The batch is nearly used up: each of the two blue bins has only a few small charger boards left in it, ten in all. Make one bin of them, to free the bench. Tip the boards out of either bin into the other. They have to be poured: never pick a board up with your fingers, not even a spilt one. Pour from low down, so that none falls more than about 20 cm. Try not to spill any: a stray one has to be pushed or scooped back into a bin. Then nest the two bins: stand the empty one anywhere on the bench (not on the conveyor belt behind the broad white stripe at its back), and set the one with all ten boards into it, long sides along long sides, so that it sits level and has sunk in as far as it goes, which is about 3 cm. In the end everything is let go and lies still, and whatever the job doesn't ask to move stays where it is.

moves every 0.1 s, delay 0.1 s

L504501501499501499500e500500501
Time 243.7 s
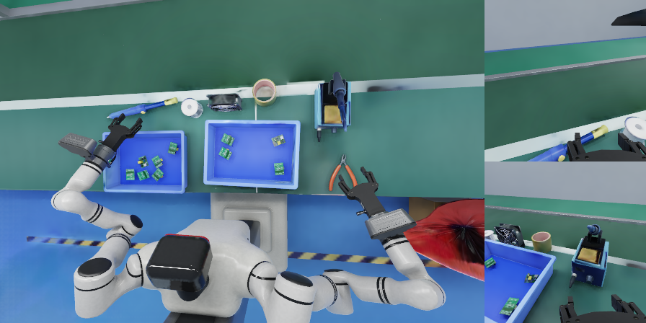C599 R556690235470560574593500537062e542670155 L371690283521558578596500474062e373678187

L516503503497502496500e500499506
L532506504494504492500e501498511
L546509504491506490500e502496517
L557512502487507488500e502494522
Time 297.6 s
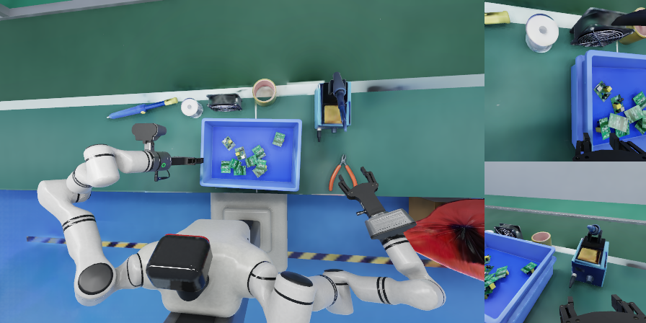C599 R556690235470560574593500537062e542670155 L430696244533594500594467495035e360638224

L494502498
L494502498
L494502498
L496502499
L498501499
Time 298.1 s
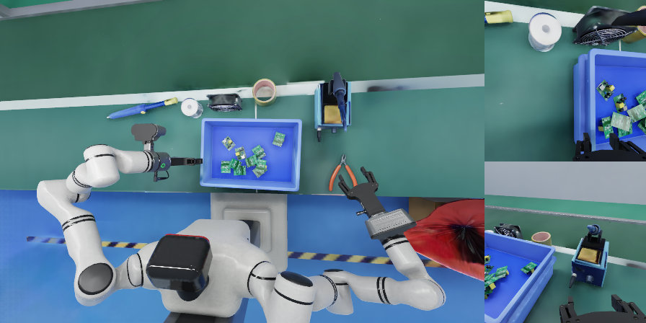C599 R556690235470560574593500537062e542670155 L429696244532595500595468495035e360638224

hold
hold
hold
hold
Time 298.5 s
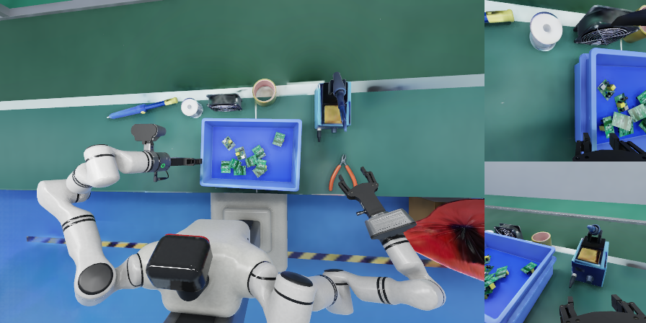C599 R556690235470560574593500537062e542670155 L429696243532595499595468496035e360638224

hold
hold
hold
hold
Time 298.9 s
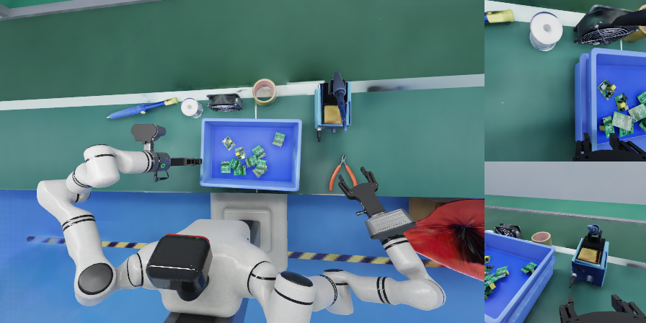C599 R556690235470560574593500537062e542670155 L429696243531595499595469495035e360638224

hold
hold
hold
hold
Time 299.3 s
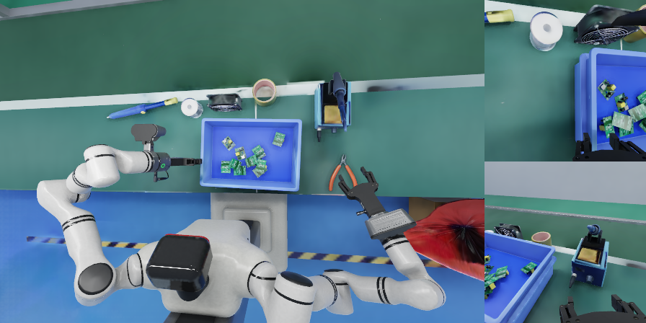C599 R556690235470560574593500537062e542670155 L429696243531595499595469496035e360638224

done
